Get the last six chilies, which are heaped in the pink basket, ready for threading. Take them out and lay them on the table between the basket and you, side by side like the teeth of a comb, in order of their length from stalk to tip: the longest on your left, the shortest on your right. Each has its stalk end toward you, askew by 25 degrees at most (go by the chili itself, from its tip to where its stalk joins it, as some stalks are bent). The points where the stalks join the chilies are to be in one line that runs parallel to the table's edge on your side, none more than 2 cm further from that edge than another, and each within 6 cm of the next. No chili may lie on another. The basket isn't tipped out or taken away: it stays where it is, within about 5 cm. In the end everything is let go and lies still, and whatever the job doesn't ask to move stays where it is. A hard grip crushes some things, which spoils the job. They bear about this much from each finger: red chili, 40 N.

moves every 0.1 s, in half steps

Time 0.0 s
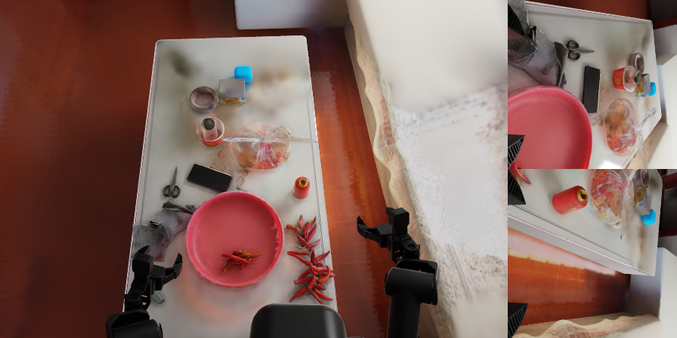C564 R594809361474556578595501531095e589774231 L429809327516555582598503479095e446767197

L500500500497504505500
L500500500495508513500
L502498500490518526500e422476501
L504502499483526537500e397468510
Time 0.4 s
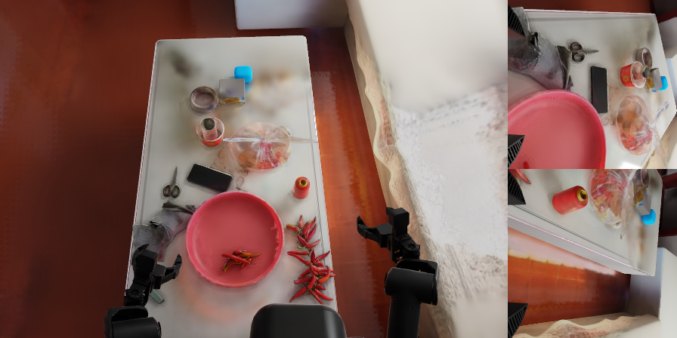C564 R594809361474556578595501531095e589774231 L428809327514563577594516470095e437764198

L504500499480534543500
L509500498479536540500
L506498501479536538500
L508498502479538536500
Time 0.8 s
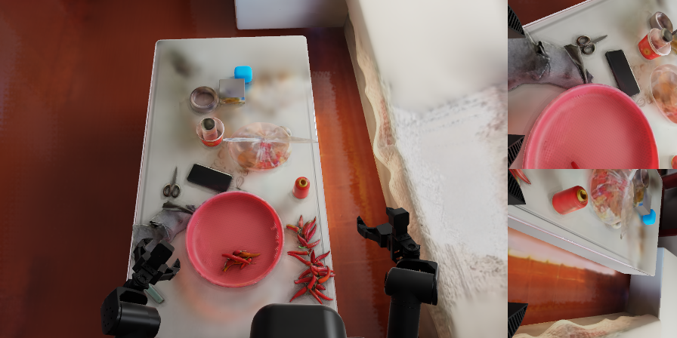C564 R594809361474556578595501531095e589774231 L428810326511578562575534444095e416755206

L514498501478542536500
L520500501476542534500
L549498501478544532500
L573498502477544530500
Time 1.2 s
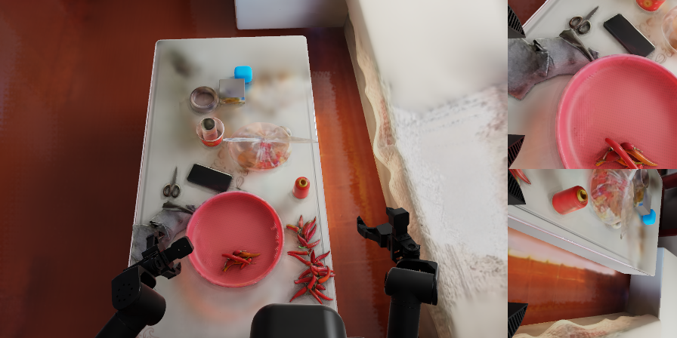C564 R594809361474556578595501531095e589774231 L435810325507590544545536418095e401745225

L602508503476548525500
L611514507478548524500
L616542504474550523500
L618564506475550521500
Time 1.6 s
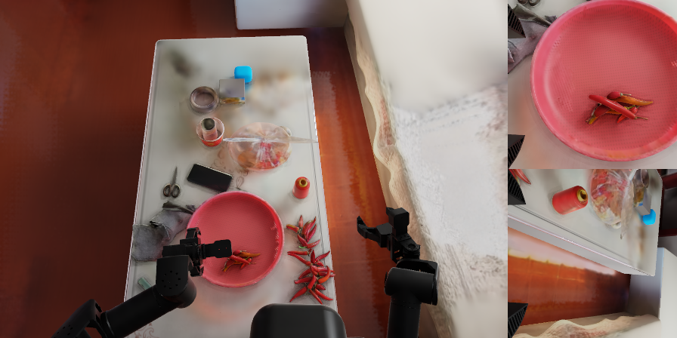C564 R594809361474556578595501531095e589774231 L457816325503597524508524403095e404746250

L612574505476548517500
L608576502474548515500
L591570504475546513500
L577566505477542511500
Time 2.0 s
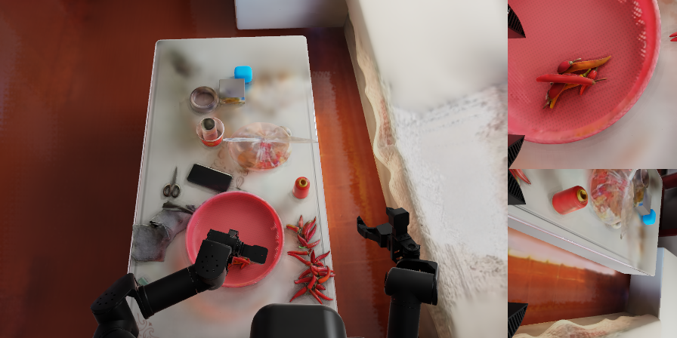C564 R594809361474556578595501531095e589774231 L479832325498600505472504404095e419753266

L542552505486524507500
L520540502493510503500
L504526501
L502514498
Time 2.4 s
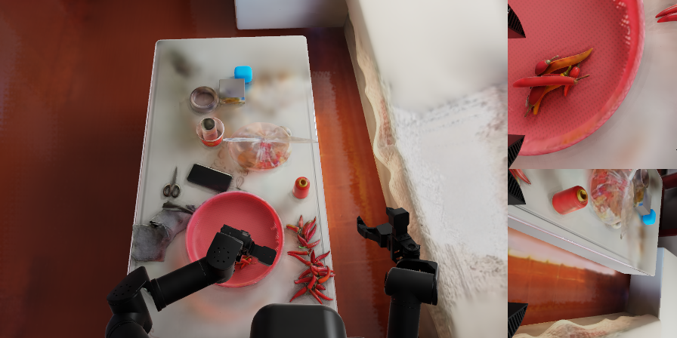C564 R594809361474556578595501531095e589774231 L483838326496600500464499407095e425755271

L500506498
L500504498
hold
hold
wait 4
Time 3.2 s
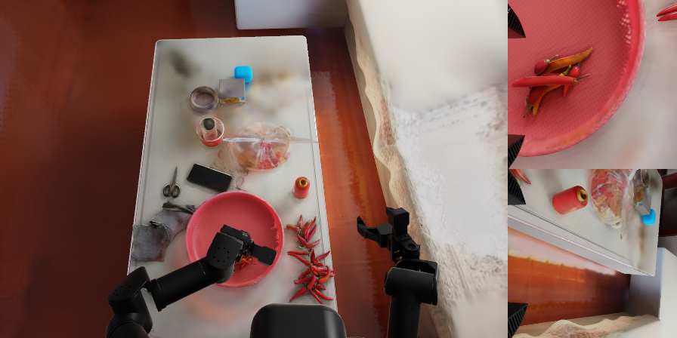C564 R594809361474556578595501531095e589774231 L483839326497600500464499407095e425755271

L506502499500502500460
L511504498498502498460
L515510499499504496460
L514514503501504496460
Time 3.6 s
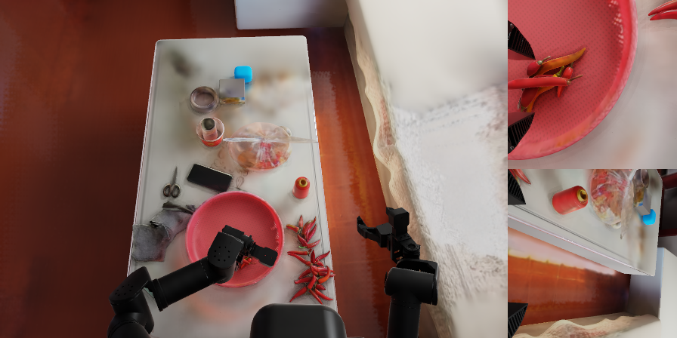C564 R594809361474556578595501531095e589774231 L486841326499600500462499408053e427756271

L514518501500502498474
L514522501500502498484
L508534500500502498494
L500546498
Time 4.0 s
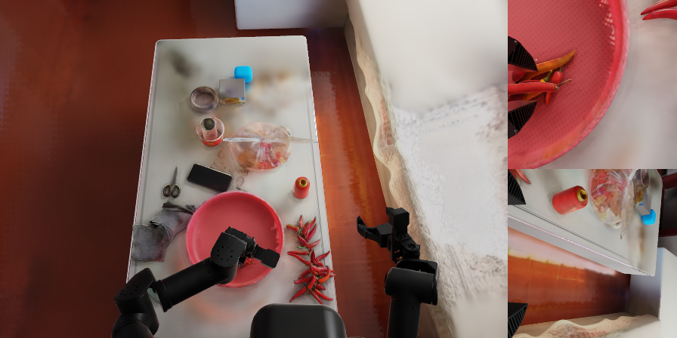C564 R594809361474556578595501531095e589774231 L488846326500600501460501408033e429757271

L497550497
L497550497
L497536497
L497524495
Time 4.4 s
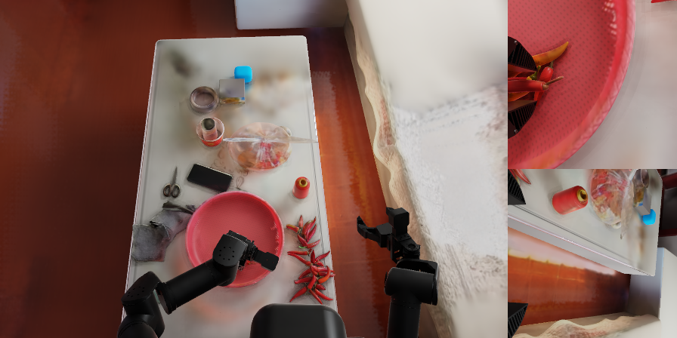C564 R594809361474556578595501531095e589774231 L488855326500600500461500408033e432760270

L500510500500500500474
L500504500498500500474
L500500500500500500482
L500498502500500500494
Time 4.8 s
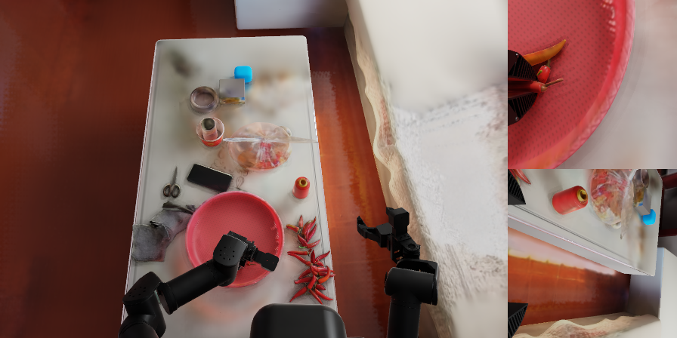C564 R594809361474556578595501531095e589774231 L488856325500600500460500408011e433760270

hold
hold
hold
L498490502
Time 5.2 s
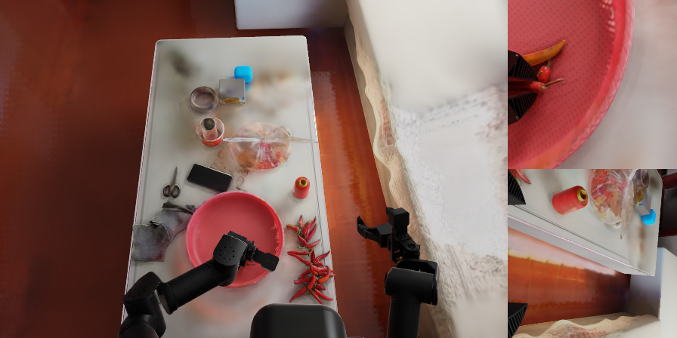C564 R594809361474556578595501531095e589774231 L488856325500600500460500408010e432760270

L498482502
L501456504
L502434502
L505430505
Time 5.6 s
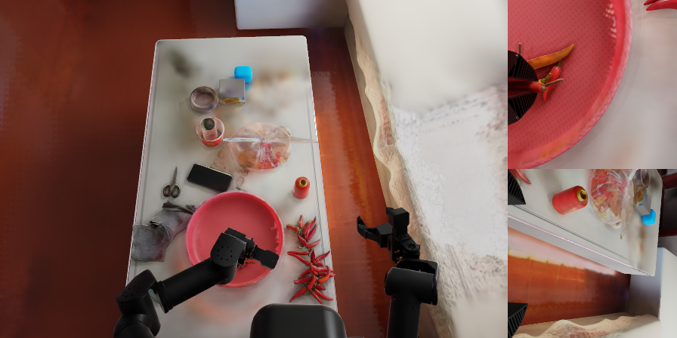C564 R594809361474556578595501531095e589774231 L488846325500600499461499408010e429758270

L503436505
L503462503
L501488504
hold
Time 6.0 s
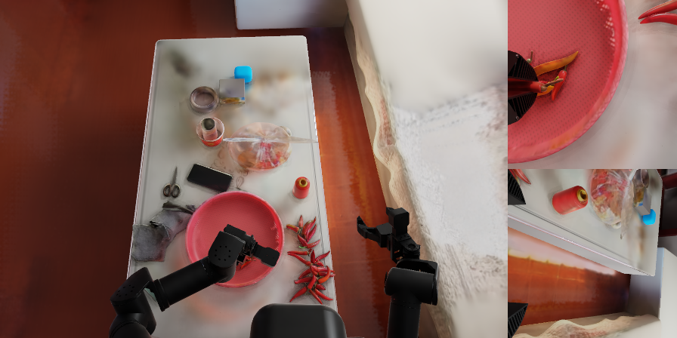C564 R594809361474556578595501531095e589774231 L488840326500600500460500408010e427756270

hold
L494500488502508500491
L489500477502518500491
L472502442500538500491
